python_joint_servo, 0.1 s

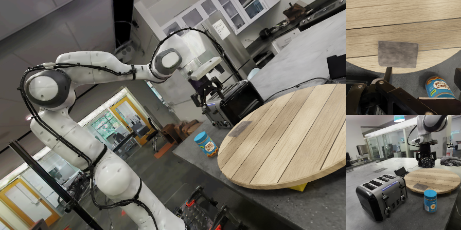R joints 6 -9 -6 -131 0 122 -91, 490 1 230, -1 1 -100, -100 1 1, 87. Camera 112 -680 432, 27 95 -15, 72 -30 -62
arm.servo_j([0.103, -0.150, -0.102, -2.287, -0.003, 2.135, -1.584])
arm.gripper.move(0.087)

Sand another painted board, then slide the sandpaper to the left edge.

arm.servo_j([0.097, -0.192, -0.108, -2.276, -0.026, 2.091, -1.606])
arm.gripper.move(0.088)
